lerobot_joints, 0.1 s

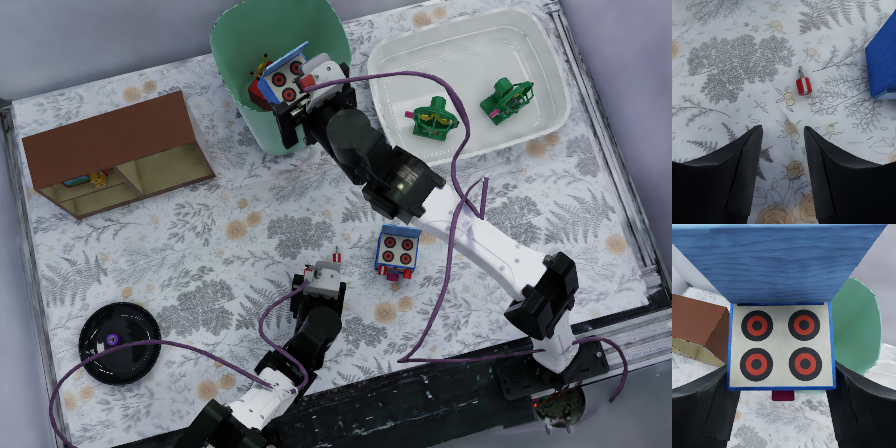R joints 37 115 117 -14 17 6, 505 26 352, 92 34 -20, 34 -94 -2, 72. L joints -54 88 25 32 -25 -13, 264 60 47, 80 -36 -47, -43 -90 -3, 38. Camera 57 88 1387, 22 -6 -97, -27 -96 0
{"right_j1.pos": 37.5, "right_j2.pos": 115.1, "right_j3.pos": 116.9, "right_j4.pos": -13.9, "right_j5.pos": 16.6, "right_j6.pos": 5.8, "right_grip.pos": 78, "left_j1.pos": -53.6, "left_j2.pos": 88.5, "left_j3.pos": 24.6, "left_j4.pos": 32.2, "left_j5.pos": -24.8, "left_j6.pos": -12.8, "left_grip.pos": 41}

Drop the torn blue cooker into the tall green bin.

{"right_j1.pos": 34.4, "right_j2.pos": 120.6, "right_j3.pos": 122.1, "right_j4.pos": -9.6, "right_j5.pos": 9.8, "right_j6.pos": 4.2, "right_grip.pos": 34, "left_j1.pos": -59.2, "left_j2.pos": 96.2, "left_j3.pos": 25.8, "left_j4.pos": 42.4, "left_j5.pos": -37.8, "left_j6.pos": -18.4, "left_grip.pos": 40}
